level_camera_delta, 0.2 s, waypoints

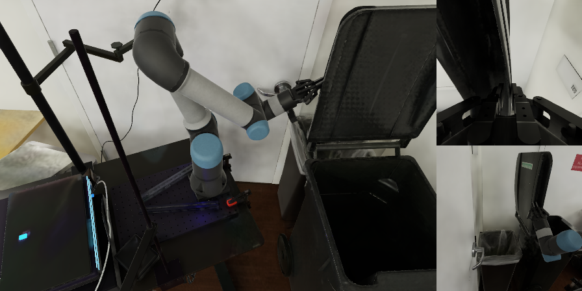R 370 617 839, 84 -54 8, -5 8 100, 12. Camera 1014, 0 75 66, 100 0 0

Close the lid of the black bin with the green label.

R501499482507500500499
